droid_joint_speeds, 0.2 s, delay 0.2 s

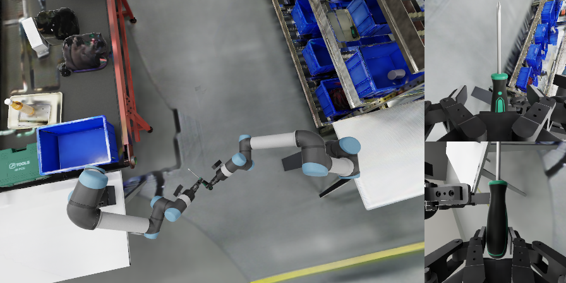R joints -102 -37 71 -171 -58 59, -70 68 263, -39 72 -58, 35 -46 -81, 29. L joints 61 -60 104 -156 -44 -150, -46 128 271, 50 -58 -64, 41 -49 77, 85. Camera -89 52 1650, 21 -4 -98, -19 -98 0

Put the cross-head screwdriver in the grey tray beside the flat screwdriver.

[0.00, 0.00, 0.00, 0.00, 0.00, 0.00, 1.00, 0.00, 0.00, 0.00, -0.01, 0.00, 0.00, 0.00]
